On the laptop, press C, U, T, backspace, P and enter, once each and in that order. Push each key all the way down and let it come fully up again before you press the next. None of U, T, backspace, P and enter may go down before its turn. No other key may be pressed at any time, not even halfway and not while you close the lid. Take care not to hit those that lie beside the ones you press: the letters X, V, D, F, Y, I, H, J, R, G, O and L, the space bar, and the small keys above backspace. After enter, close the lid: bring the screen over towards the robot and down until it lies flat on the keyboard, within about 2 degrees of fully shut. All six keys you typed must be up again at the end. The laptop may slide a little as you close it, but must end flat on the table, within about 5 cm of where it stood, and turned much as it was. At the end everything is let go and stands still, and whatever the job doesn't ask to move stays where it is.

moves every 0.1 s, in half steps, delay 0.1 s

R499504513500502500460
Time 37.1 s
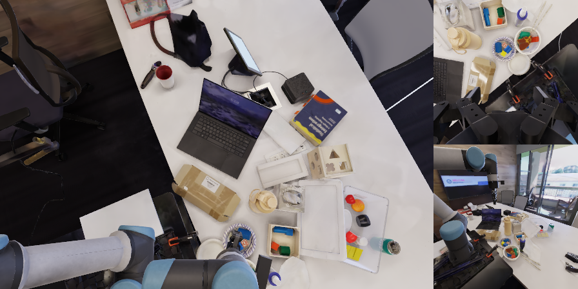C575 R512684218500600499471499404085

R497508525502504499460
R495518558504512499460
R493528586505520496490
R490546628509532494460
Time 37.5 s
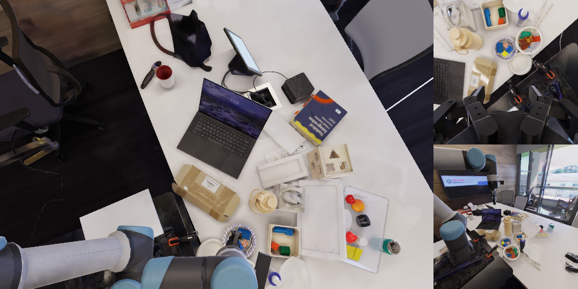C575 R512685222502600500469500405058

R485562660512544493460
R485578686515558490460
R483590702517568489460
R481602709521578488467
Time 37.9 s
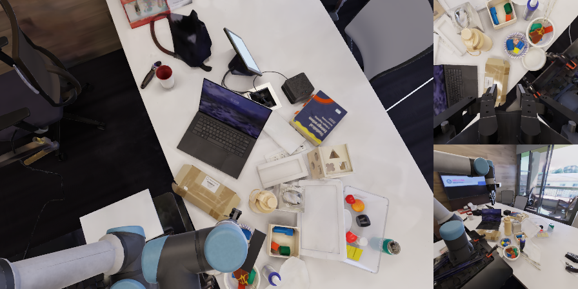C575 R511691242506600504451507413019

R480610712522584485481
R479618710524590484493
R479622704524592484495
R478626697524594484500
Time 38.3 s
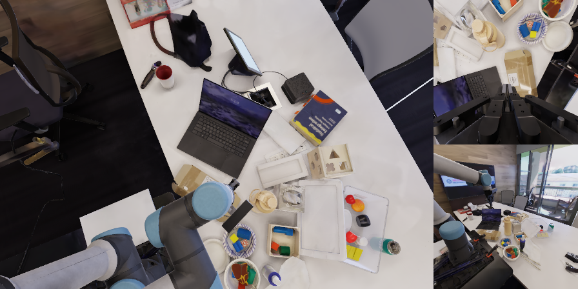C575 R510704267516598510425518437001

R480630690526596483500
R480638686526596483500
R481644681526596483499
R481652677526594483499
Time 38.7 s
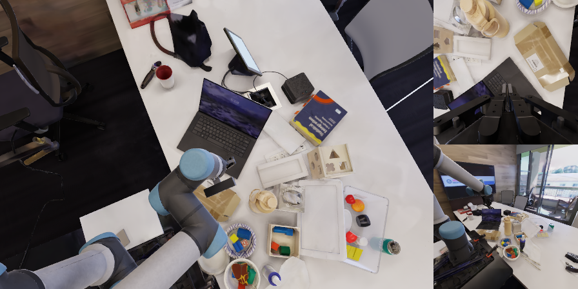C575 R508719290527596511408529473001

R480658675523594482499
R481668671523590482499
R481676664521586483499
R481686655520578486499
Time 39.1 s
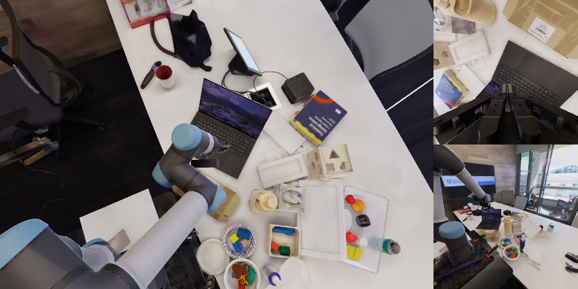C575 R507737311537592508408536512001

R480692647518572486499
R481700632515556488499
R479704618512542491499
R479692594506528493499
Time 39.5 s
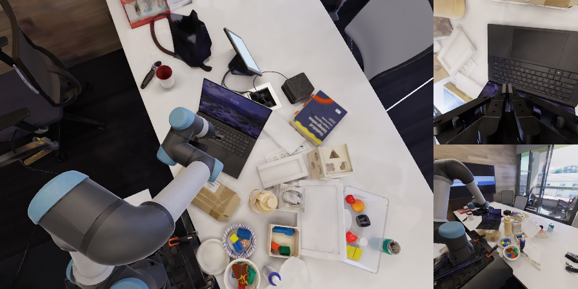C575 R505760328544590503417539540001

R480678574503516497499
R484642552502508499499
R485612534
R490576519
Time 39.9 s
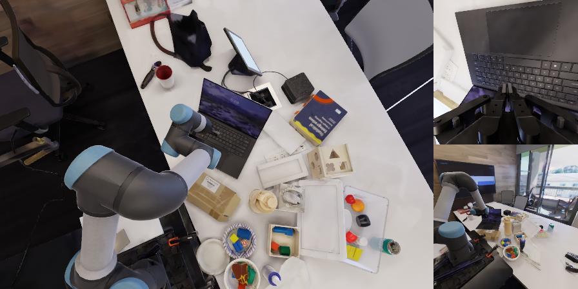C575 R503779337545589502421540546001

R493548509
R495528504
R496516501
R496510500
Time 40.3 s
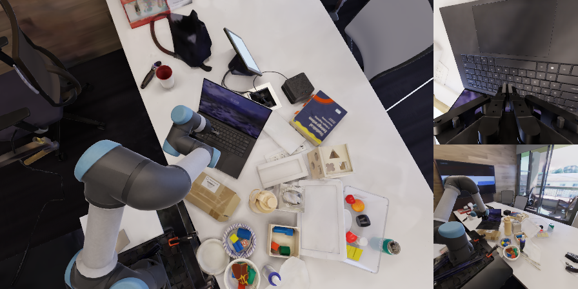C575 R503784339545589502421539546001

R497506499
R497504499
hold
hold
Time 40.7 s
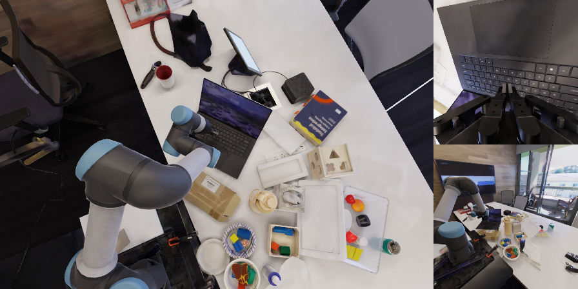C575 R502785339545589502420539546001

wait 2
R493504503
R486512508
R474532517
R464550523
R468556521
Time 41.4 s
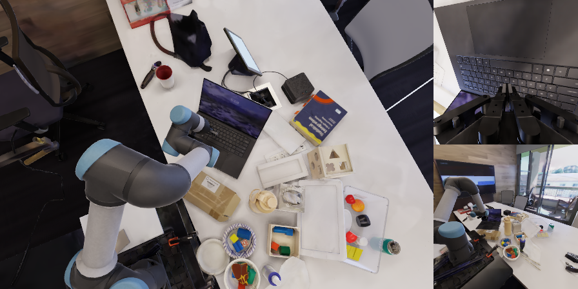C575 R500787340545589502420539546001

R474558517
R485544510
R491532506
R497522503
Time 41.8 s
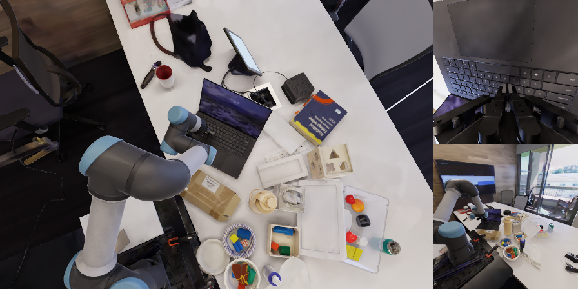C575 R497794342545589502420539546001

R499516503
R501512502
R501510502
R500510500
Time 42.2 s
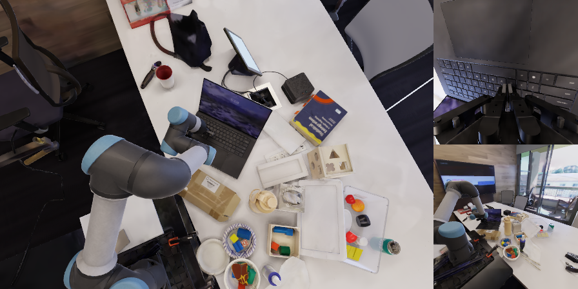C575 R497796342545589502420539546001

R500510500
R500508500
R502504499
R502502499
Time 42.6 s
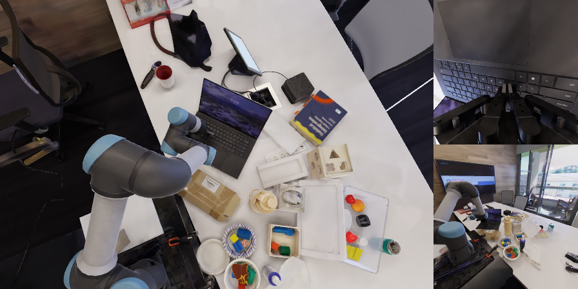C575 R497797342545589502420539546001

R502502499
hold
R502492499
R502484499
R511480500
R522476500
R551476499
R577476500
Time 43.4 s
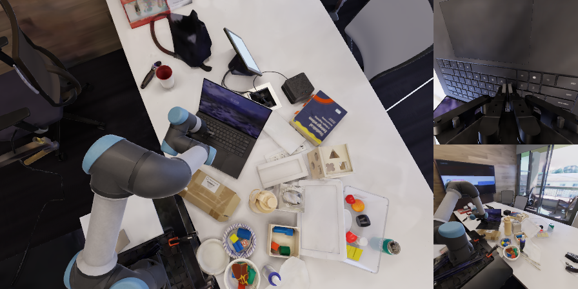C575 R498795342545589501420539546001

R601482499
R616486500
R603496500
R585506499
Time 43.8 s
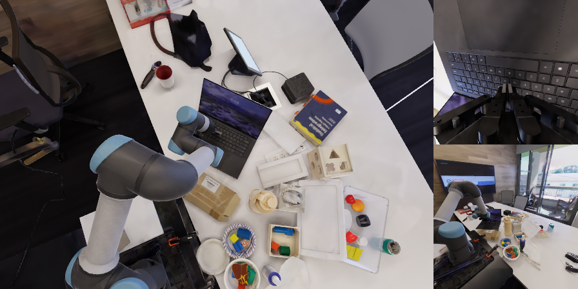C575 R510794342545589502420539546001

R555510502
R529512504
R512510504
R500510504
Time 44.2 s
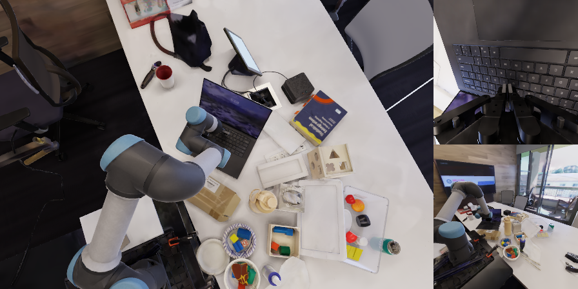C575 R516795342545589502420539546001

R497510503
R497510503
R497508503
R499508503
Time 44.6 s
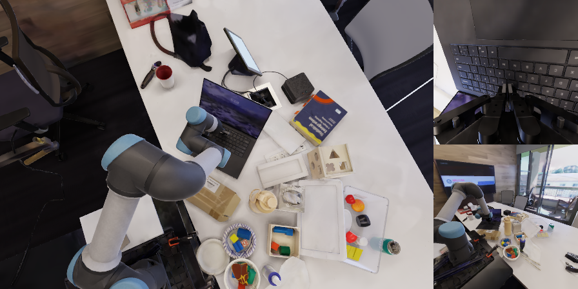C575 R515796342545589502420539546001

R499506503
R500504500
hold
hold
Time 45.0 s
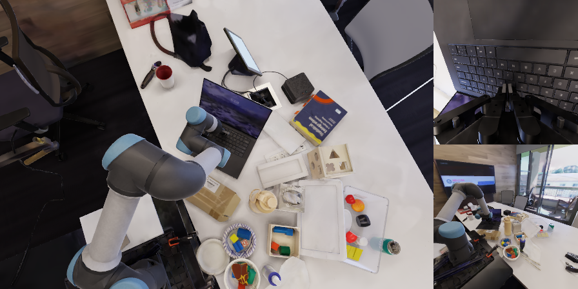C575 R515797343545589502420539546001

hold
R500492500
R500484500
R493480503
R486476508
R467476519
R449480529
R448488531
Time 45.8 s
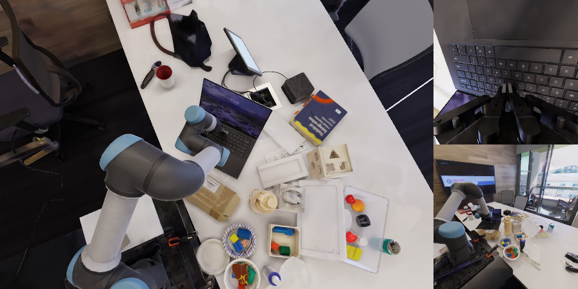C575 R513795344545589501420539546001

R453496529
R468498521
R480502514
R490504508
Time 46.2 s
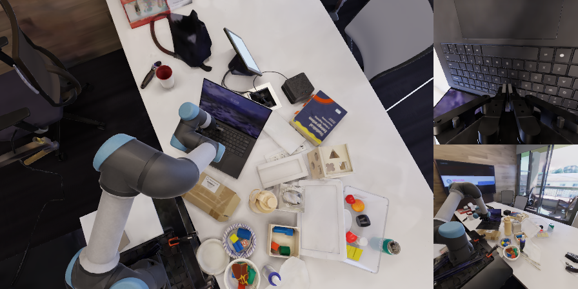C575 R507795347545589502420539546001

R495506504
R498508501
R500508500
R500508500
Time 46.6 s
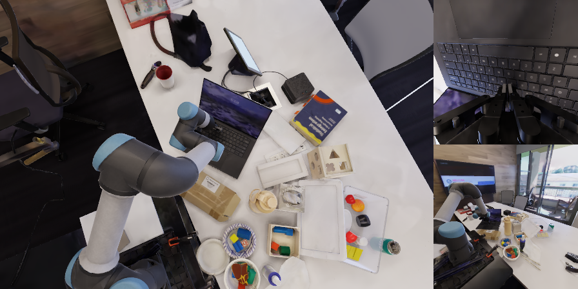C575 R507796347545589502420539546001

R500508500
R501506502
hold
hold
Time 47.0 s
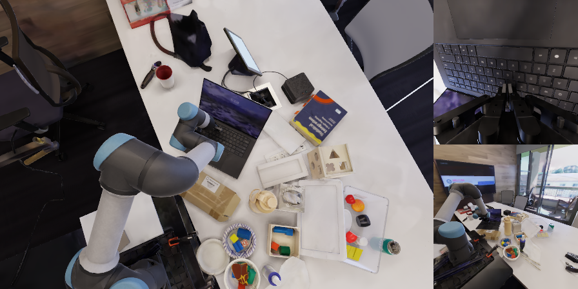C575 R507797347545589502421539546001

hold
R500492500
R500484500
R513478495
R526474490
R565472474
R599472461
R636476447
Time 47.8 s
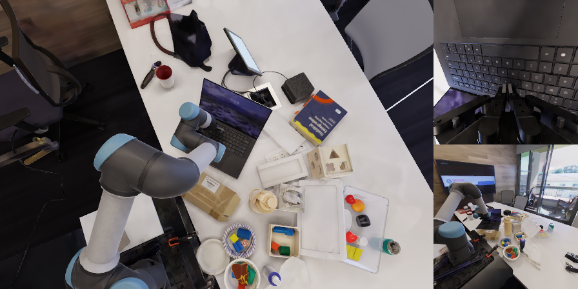C575 R511795345545589501420539546001

R663480438
R672488435
R674492434
R643502444
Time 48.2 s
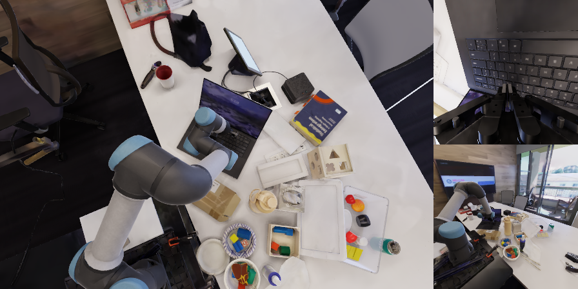C575 R530793338545589501420539546001

R615510455
R573512472
R541512484
R517510495
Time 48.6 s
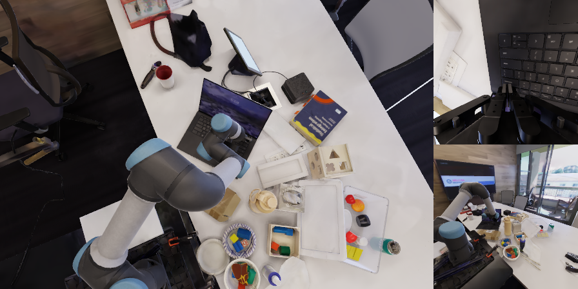C575 R542794333545589502420539546001

R504510500
R499508503
R497508503
R497508503
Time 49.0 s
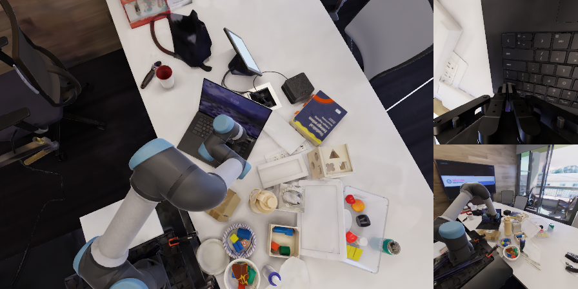C575 R543796333545589502420539546001

R499508503
R498506501
hold
hold
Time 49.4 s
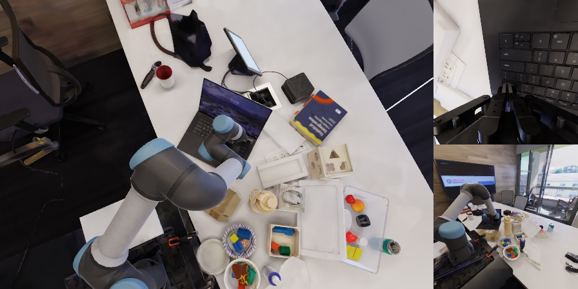C575 R542797334545589502420539546001

hold
R500492500
R500484500
R488478503
R474474506
R442476512
R414480516
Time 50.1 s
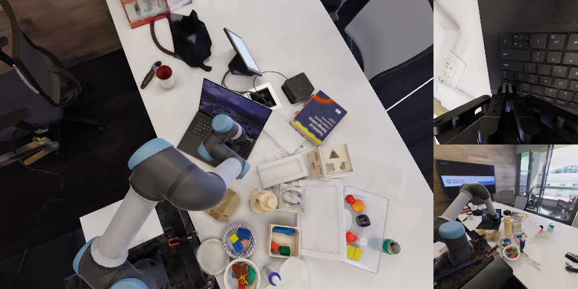C575 R540795334545589502420539546001

R412488517
R418498515
R442500510
R464502508
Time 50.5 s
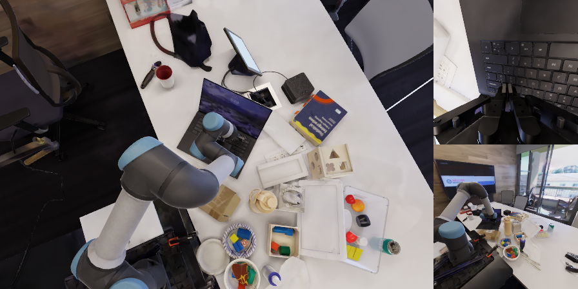C575 R530795336545589501420539546001

R483500505
R493502503
R496504500
R497506499
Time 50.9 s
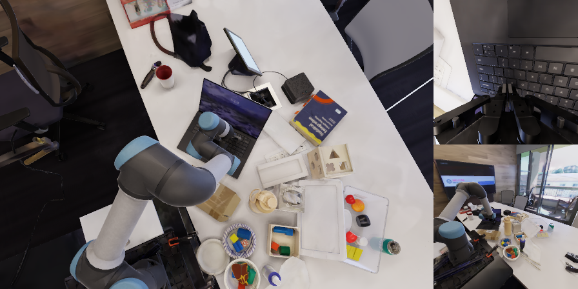C575 R528796336545589502420539546001

R497506499
R499508498
R499506498
R499504498
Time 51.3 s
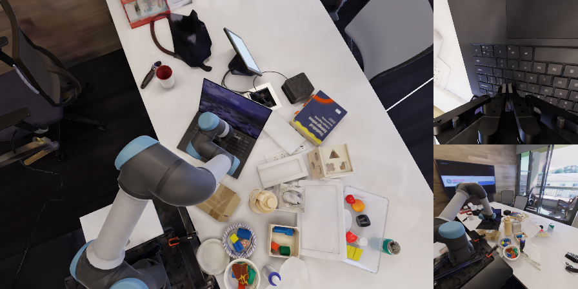C575 R528797336545589502420539546001

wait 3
R500492500
R500484500
R511478489
R520474479
R546476454
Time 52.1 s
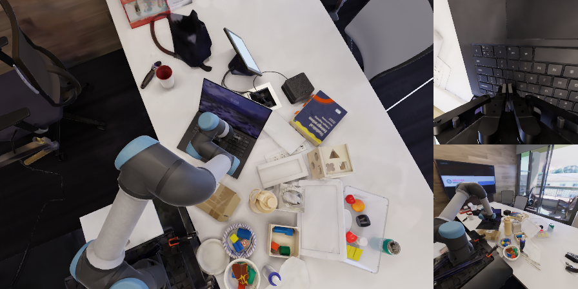C575 R528796336545589502420539546001

R569480434
R573490433
R568498437
R545500457
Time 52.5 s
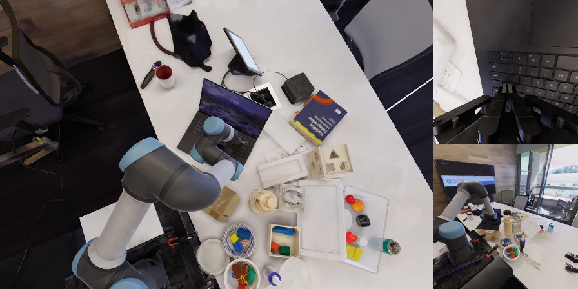C575 R535795329545589501420539546001

R527502475
R510502487
R499504496
R496506500
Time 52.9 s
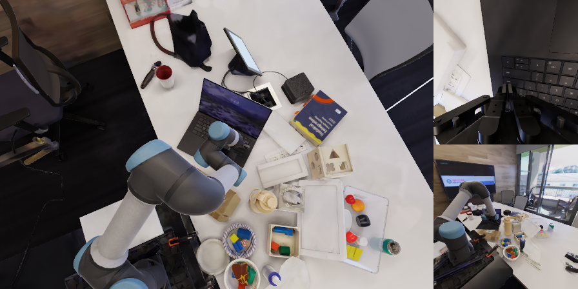C575 R538795326545589502420539546001

R494508500
R496510500
R496510500
R497508499
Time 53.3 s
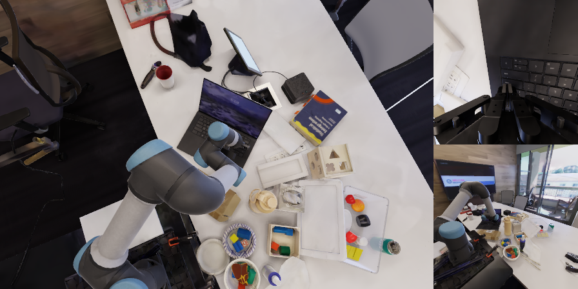C575 R538796326545589502420539546001

R500504500
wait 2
R500492500
R500484500
R500470500
R498456501
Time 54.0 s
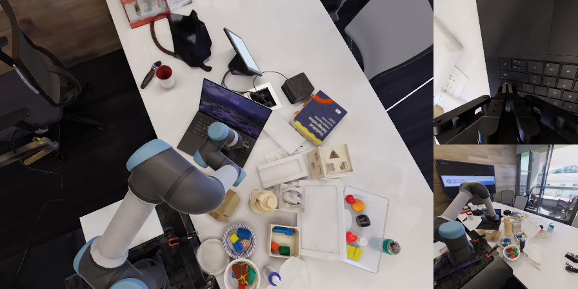C575 R538796326545589502420539546001

R497418510500502504499
R496386517500502511499
R495350536500502522499
R493322552500502532499
